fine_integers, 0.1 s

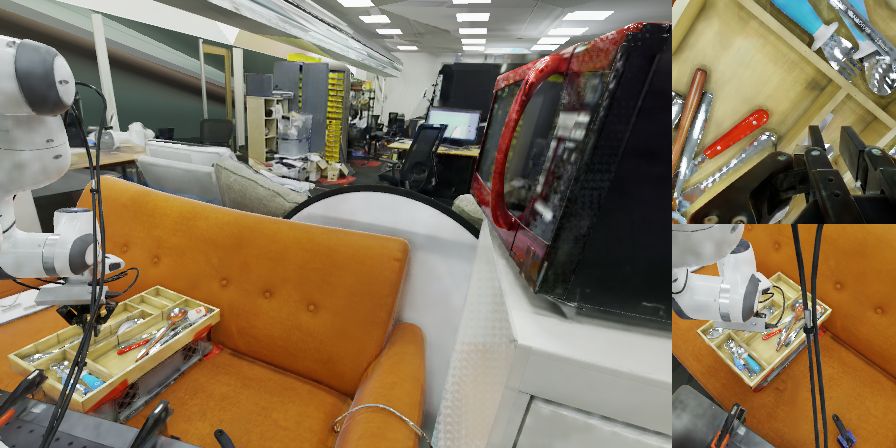R 443 308 212, -4 4 -100, -45 89 6, 18. Camera -134 -465 838, 92 19 -35, 22 -97 6
44272,30756,21159,7240,-30300,-791,1771

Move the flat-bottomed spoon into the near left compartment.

46329,31696,20654,3855,-30701,-513,1842
